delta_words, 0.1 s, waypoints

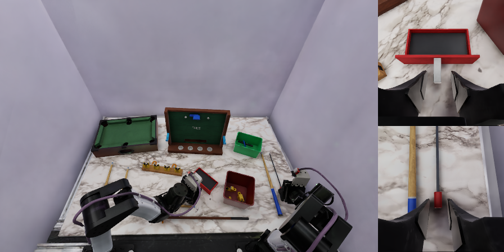R 467 819 343, 4 58 81, 100 0 -5, 34. L 40 813 352, 63 38 68, 73 0 -68, 41. Camera 840, 1 73 68, 100 -1 0

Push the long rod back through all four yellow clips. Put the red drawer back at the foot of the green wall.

R right 1 tipaway 1 close 34 L right 0 tipaway 0 close 41
